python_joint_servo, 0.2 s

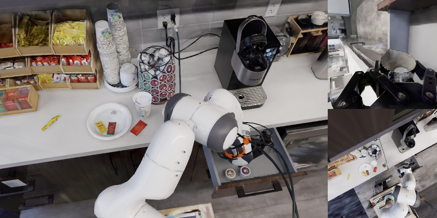R joints -39 49 -15 -106 -124 143 73, 337 -619 -15, -3 -88 -47, 0 47 -88, 69. Camera -147 -64 1078, 58 -6 -81, -12 -99 -1
arm.servo_j([-0.685, 0.860, -0.265, -1.846, -2.166, 2.499, 1.280])
arm.gripper.move(0.069)

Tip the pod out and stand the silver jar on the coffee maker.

arm.servo_j([-0.767, 0.971, -0.202, -1.708, -2.087, 2.547, 1.406])
arm.gripper.move(0.029)
